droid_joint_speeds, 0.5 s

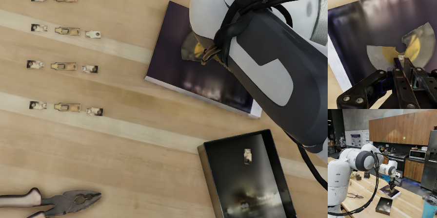R joints -17 17 9 -112 -2 131 28, 611 -93 34, 3 0 -100, 58 82 2, 11. Camera 297 206 695, 27 -27 -92, -7 -96 26

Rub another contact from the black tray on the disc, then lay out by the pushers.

[0.14, -0.01, -0.18, 0.00, 0.07, 0.00, 1.37, 1.00]
